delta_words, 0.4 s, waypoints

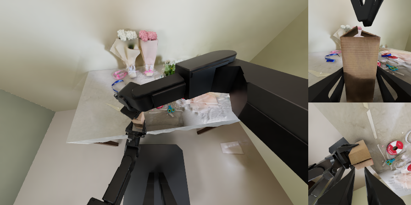R -86 409 169, -2 100 -3, 54 3 84, 23. L -92 512 168, 15 -14 98, 99 0 -15, 67. Base. Camera 630, 0 86 50, 100 0 0

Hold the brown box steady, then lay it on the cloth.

R up 1 away 4 tipaway 1 tipright 1 open 1 L right 0 tipaway 0 close 9 B500500500
